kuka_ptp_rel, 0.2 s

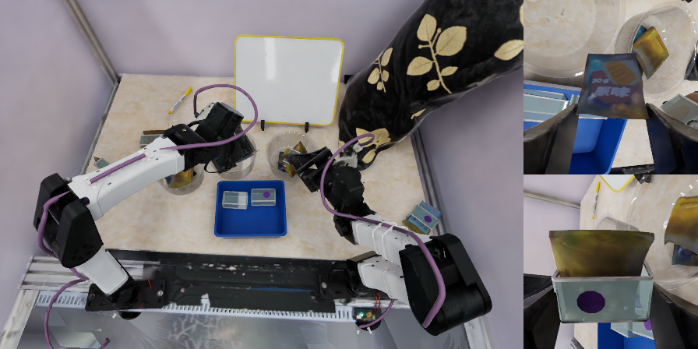R joints 16 65 12 42 -6 66, 308 -161 146, 90 38 -20, -2 -42 -91, 74. L joints -45 98 82 -36 -13 -66, 322 -12 171, 57 -27 -78, 27 -83 48, 63. Camera -123 -47 864, 49 -2 -87, -5 -100 0

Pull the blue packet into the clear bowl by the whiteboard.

R: PTP_REL {A1 -1.13, A2 1.65, A3 -1.12, A4 5.03, A5 -3.21, A6 -7.70}
R: GRIP(33.8)
L: PTP_REL {A1 0.06, A2 4.46, A3 3.17, A4 -1.67, A5 -4.57, A6 4.86}
L: GRIP(61.3)
